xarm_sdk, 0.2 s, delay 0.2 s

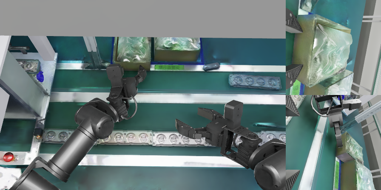R 462 -179 108, 57 64 -52, 51 -77 -38, 108. L 686 13 34, 84 -11 -53, 0 -98 20, 71. Camera 144 -40 960, 42 1 -91, 1 -100 0
right.set_servo_cartesian([462.1, -178.7, 108.3, -143.8, -50.0, 4.3])
right.set_gripper_position(848)
left.set_servo_cartesian([685.8, 13.0, 34.5, 159.5, -55.4, 16.9])
left.set_gripper_position(557)

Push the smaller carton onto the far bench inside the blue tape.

right.set_servo_cartesian([462.4, -178.7, 108.5, -143.6, -50.0, 4.3])
left.set_servo_cartesian([718.9, 16.8, 36.0, 159.9, -55.7, 16.9])
left.set_gripper_position(552)
